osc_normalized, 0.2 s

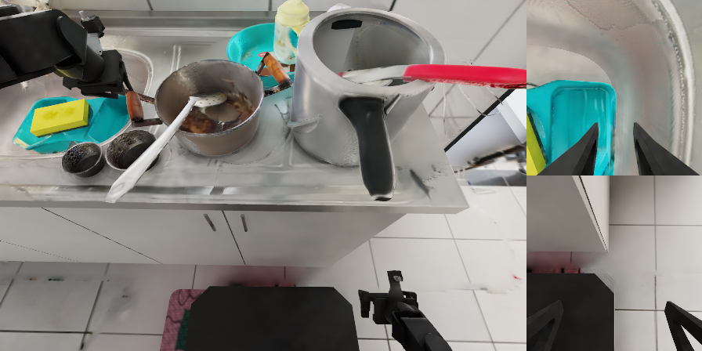R 265 -306 -421, 50 0 -86, 0 -100 0, 99. L 636 342 -9, 35 -5 -94, 5 -100 7, 35. Base. Camera 219 24 345, 50 1 -86, 1 -100 -1

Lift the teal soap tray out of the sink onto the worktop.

[0.000, 0.000, 0.000, 0.000, 0.000, 0.000, -0.97, -0.012, 0.048, -0.011, 0.006, 0.005, 0.022, 0.28, 0.000, 0.000, 0.000]
